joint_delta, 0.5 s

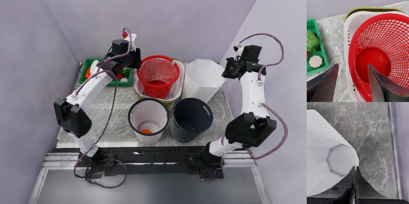R joints -18 91 93 -46 -10 -4, 407 -406 283, 74 -5 -67, -12 -99 -7, 2. L joints -26 103 101 -25 -2 -9, 476 83 306, 82 -35 -45, -32 -94 14, 53. Camera -124 6 864, 51 -2 -86, -1 -100 2

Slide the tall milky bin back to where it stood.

R444656743424469474498 L500500500500500500501
